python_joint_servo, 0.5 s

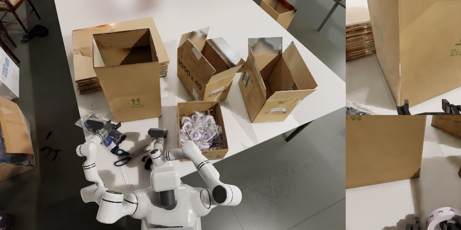R joints 91 120 -159 -54 -150 -71 292, 498 33 32, 76 -6 -64, -8 -100 -1, 37. L joints -23 -100 60 91 131 74 -156, 526 318 153, 78 -23 -59, -28 -96 0, 62. Camera -148 -7 1297, 52 -4 -85, -7 -100 0
right.servo_j([1.594, 2.094, -2.769, -0.938, -2.623, -1.232, 5.089])
right.gripper.move(0.037)
left.servo_j([-0.406, -1.752, 1.043, 1.596, 2.284, 1.293, -2.725])
left.gripper.move(0.062)

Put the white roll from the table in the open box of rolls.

right.servo_j([1.600, 2.102, -2.766, -0.918, -2.614, -1.226, 5.070])
right.gripper.move(0.000)
